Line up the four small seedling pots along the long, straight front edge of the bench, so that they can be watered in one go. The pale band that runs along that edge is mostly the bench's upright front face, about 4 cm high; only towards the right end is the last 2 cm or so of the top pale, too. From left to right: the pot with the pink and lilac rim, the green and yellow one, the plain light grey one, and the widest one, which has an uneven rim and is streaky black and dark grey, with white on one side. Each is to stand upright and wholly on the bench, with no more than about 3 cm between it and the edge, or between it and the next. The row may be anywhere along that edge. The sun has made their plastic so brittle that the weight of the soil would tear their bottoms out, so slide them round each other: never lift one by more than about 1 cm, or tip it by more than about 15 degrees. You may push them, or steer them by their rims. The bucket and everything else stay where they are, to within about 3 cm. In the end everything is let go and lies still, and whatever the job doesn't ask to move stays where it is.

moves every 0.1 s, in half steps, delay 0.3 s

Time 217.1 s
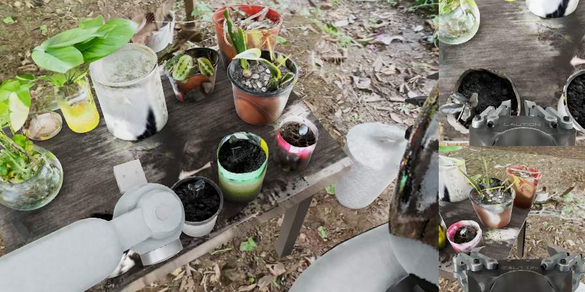C553 R610656403443561555570501571102e683613277 L458690338474588539590507544024e415594251

L500512500e501488507
L500514500
L500510500
L502512501
L502514501
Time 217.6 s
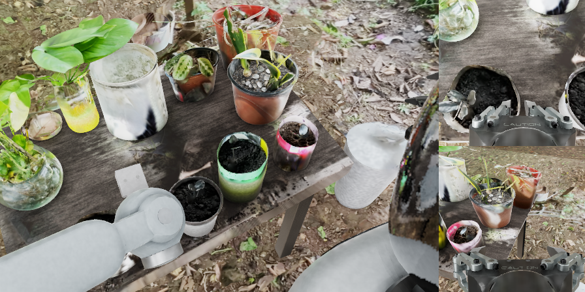C553 R610656403443561555570501571102e683613277 L458692337474588539590507544024e415593253

L500512500
L500508500
L502508501
L502510501
L502510501
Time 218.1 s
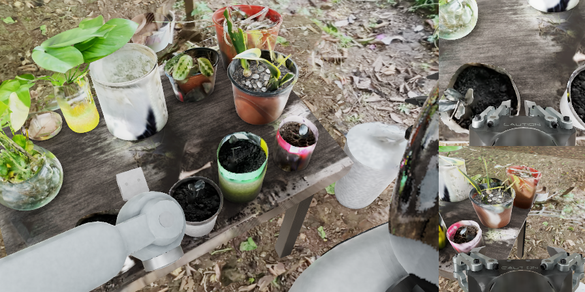C553 R610656403443561555570501571102e683613277 L458695337474588539590507544024e415594254

L500512500
L500500500
L500500500500500500500
hold
hold
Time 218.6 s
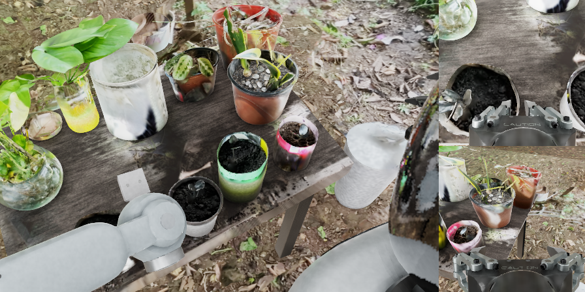C553 R610656403443561555570501571102e683613277 L458696338474588540590507544024e415594254

hold
hold
L502500496498500499476
L502500496499500497476
L503500497499500497486
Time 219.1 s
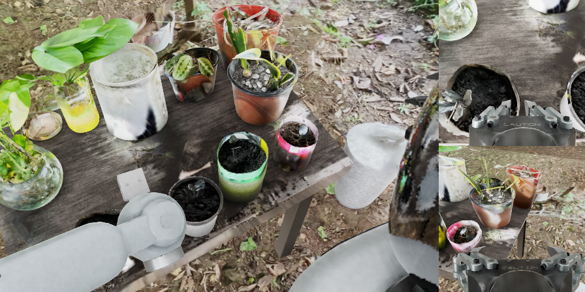C553 R610656403443561555570501571102e683613277 L458695338473588540590507544024e415594254

hold
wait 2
L493496501
L487494505
L467494514
L451494520
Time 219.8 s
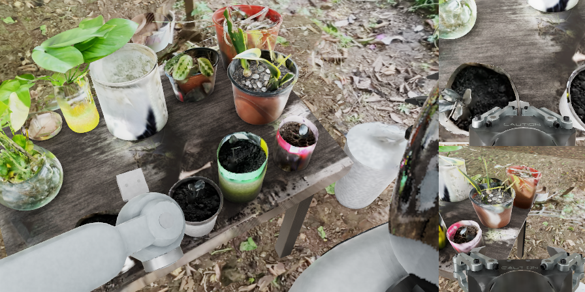C553 R610656403443561555570501571102e683613277 L458696338475588539590507543004e415594253

L438496524
L436496525
L434496525
L439498523
L457498518
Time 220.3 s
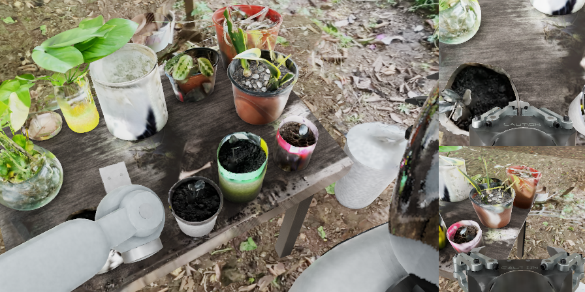C553 R610656403443561555570501571102e683613277 L450695340476589539590506543004e414593248

L463498514
L466496513
L463496514
L468496512
L473496510
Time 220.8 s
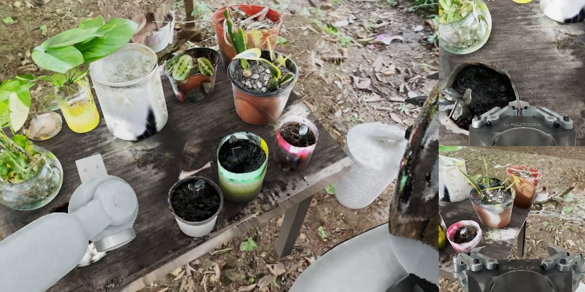C553 R610656403443561555570501571102e683613277 L441695344476589539590506543004e414593245

L476498509
L476498509
L479498508
L480498506
L480500506
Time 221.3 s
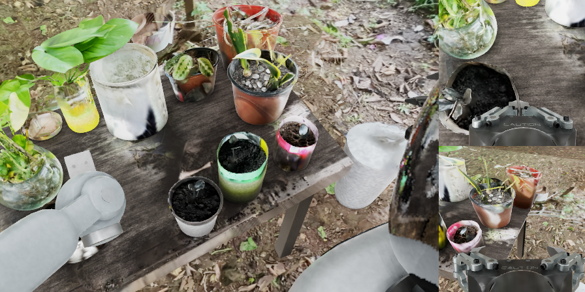C553 R610656403443561555570501571102e683613277 L436695346475589539590506543004e414593244

L484500506
L488500503
L490498502
L492498503
L492500503
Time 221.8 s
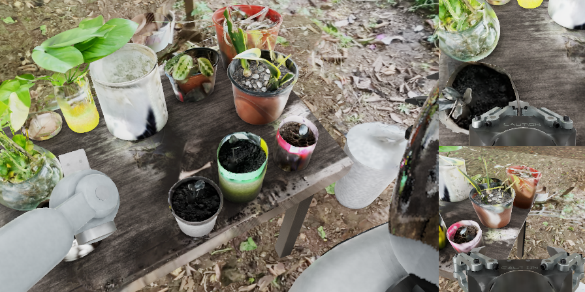C553 R610656403443561555570501571102e683613277 L434695347475589539590506543004e415593244

L492500503
L493498501
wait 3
R484500497498504499460 L497498501502500501515
R470502493499506497460 L497498501502500501515
R445504486497506497460e504478511 L503496499500500500512
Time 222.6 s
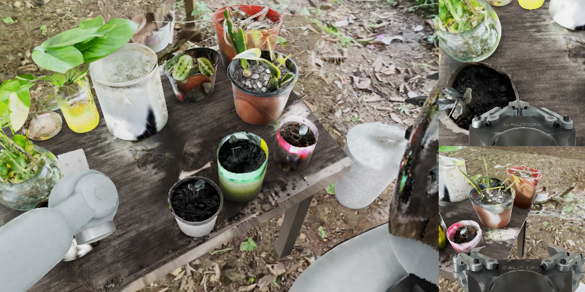C553 R610656403443561555570501571102e683612277 L433695347475588539590506544004e415593244

R433506483495508497460e506468520 L504492500
R427510477495506496464 L506472501
R430512479497508497477 L506454501
R430514479497508497491 L506436501505504498500
R432512480495506496500e503464550 L509430495509504495500
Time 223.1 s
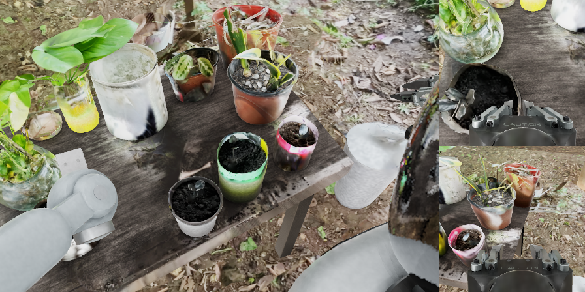C553 R600657401450564558576501565040e684609280 L432694347473588539589507544017e415593242

R452508485e502458538 L509452495506502496500
R456512486497502497500 L511452494505504498500
R450514488496508498500 L512438488506504496500
R455510484 L510450493506502496500
R455510484496504498500 L510458492507504499500
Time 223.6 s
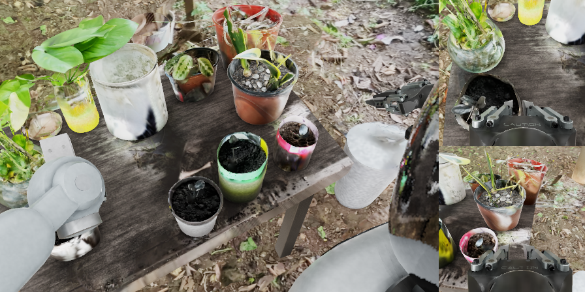C553 R586660398456567560581500559025e684604290 L432680346476587543590504543017e416593233

R444514488497510497500e486480579 L511450485508506497500
R426514479497506497500 L510464492506504496500
R433520478495506497500 L507488499
R434518481495506497500 L507500499
R434520481495508497500 L506500501
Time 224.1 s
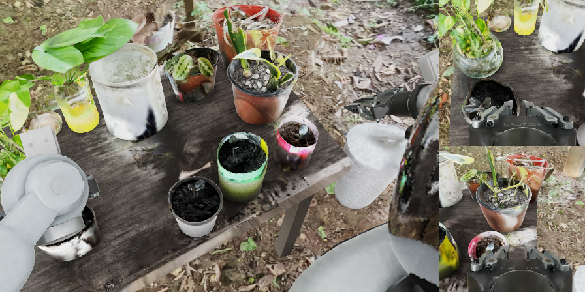C553 R574663396462569562586500552025e681601306 L433667343479585548591500540017e417596223

R434520481495508497500 L506498501
R434522481495508496500 L506498501
R435520483495508496500 L504498502
R435520483495508497500
R438518487496510498500
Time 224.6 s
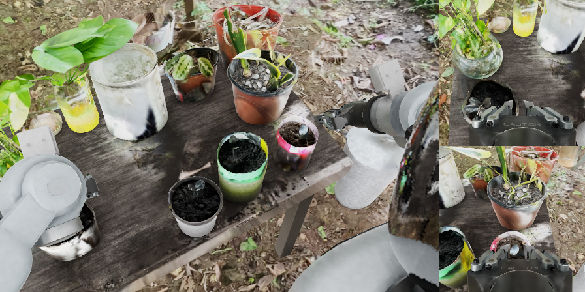C553 R557667392469572562590500544025e669599332 L434666343479585549592499540017e418596222

R438520487496510498500
R462512491 Le501488503
R468510494496504498500 Le501488503
R466512493496508498500e438484540 L502506496
R459510492498506499500e434478538
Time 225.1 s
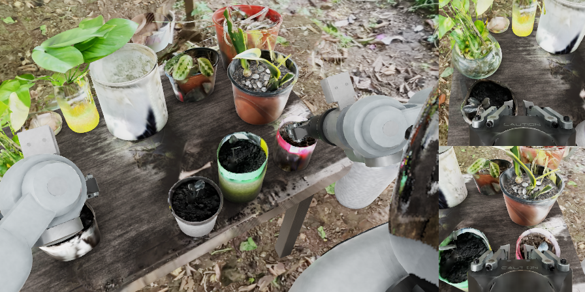C553 R542672388476575562593500536025e648598355 L434666343480585549592499540017e418596222

R478504499
R483504499498504499500
R486506498496506498500
R481504498e462472516
R485504500498504499500e466464513
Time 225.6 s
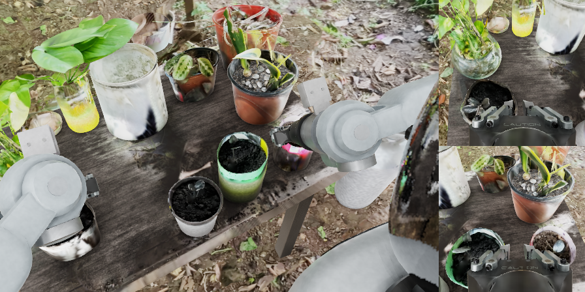C553 R534674386479577561595500532025e637596362 L434666343480585549592499540017e418595222

R488502501
R487502500500504500500
R487504499e470474508
R490504498498502499500e471464506
R497500503
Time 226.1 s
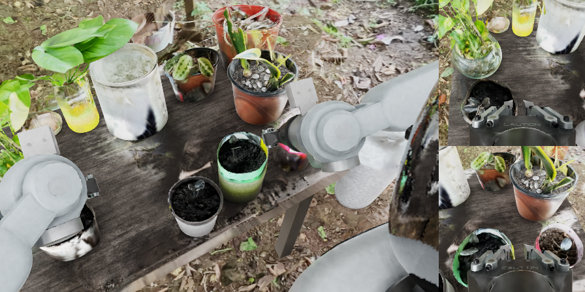C553 R530675385482578560596500528025e628592366 L434666343479585549592499540017e418595222

hold
hold
hold
R502506501
R502512501
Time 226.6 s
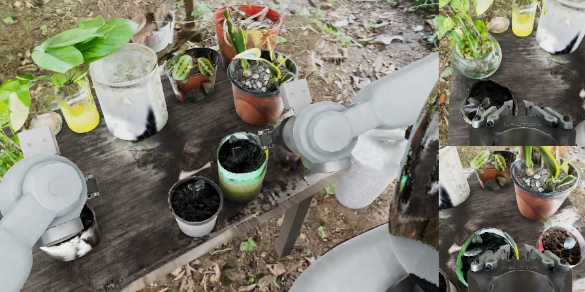C553 R529676385484579560596500527025e624587367 L434666343480585549592499540017e418595222

R502512501
R502514501e487476500
R501514503e482470501
R502508505
R502512501
R500514500
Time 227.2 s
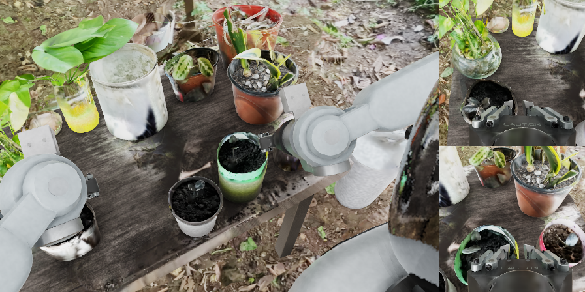C553 R529679385483579559596500527025e622586367 L434666343480585549592499540017e418595222

R502514501e487484500
R500514500e484480501
R501510503
R502512501
R500512500
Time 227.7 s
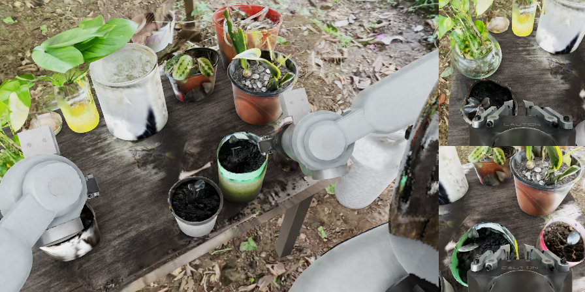C553 R529682385483579559596500527025e620584367 L434666343480585549592499540017e418595222

R500516500
R500514500e486490502
R500508500e488488501
hold
hold
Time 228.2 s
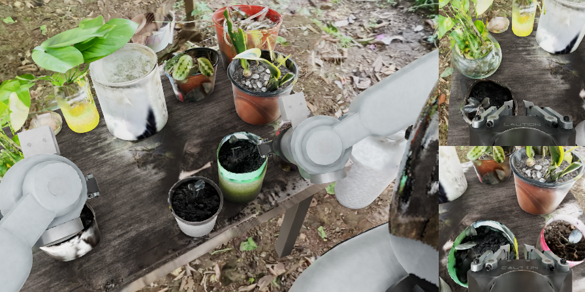C553 R529685385483579560596500527025e618583367 L434666343480585549592499540017e418595222

hold
hold
R502500501500500500475
R500500500500500500475
R500500500500500500486
hold
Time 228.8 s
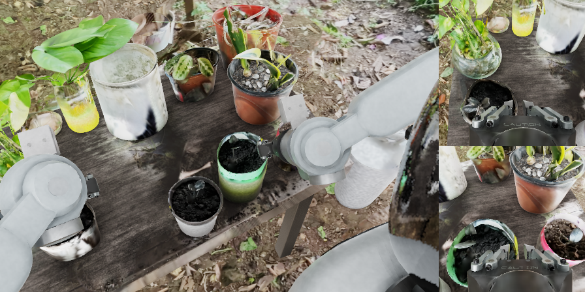C553 R529685385484579560596500527020e617582368 L434666343480585549592499540017e418595222

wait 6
R493496506
R484492510
R465494524
R447494533
R435494536
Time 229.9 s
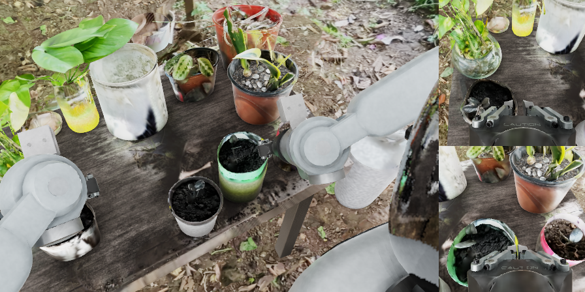C553 R529685385484579559596499527003e616582368 L434666343480585549592499540017e418595222

R431494534501496503498
R426494532501492503498
R425496529500490504498
R422496521500488504498
R422494517501488503498
